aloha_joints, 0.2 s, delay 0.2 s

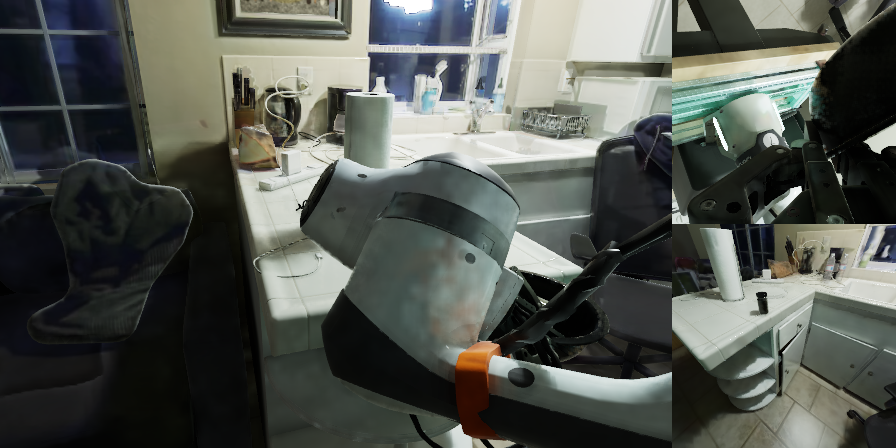R joints -78 -72 94 -114 27 71 152, 335 125 355, -56 -60 -57, 40 -80 45, 12. Camera 307 582 660, 57 -73 -38, -79 -62 1
[-1.370, -1.252, 1.637, -1.992, 0.477, 1.243, 2.648, 0.14]

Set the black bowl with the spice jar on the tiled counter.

[-1.577, -1.281, 1.589, -1.926, 0.359, 1.334, 2.469, 0.00]
